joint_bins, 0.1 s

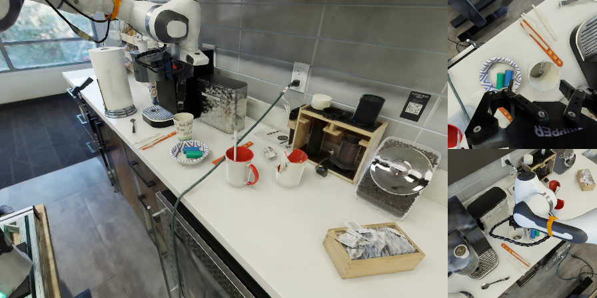R joints 16 21 -5 -88 9 106 39, 634 160 186, -11 12 -99, 53 85 4, 88. Camera 242 -586 515, 53 65 -54, 78 -63 1

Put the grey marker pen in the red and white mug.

129 132 129 132 126 127 123 254
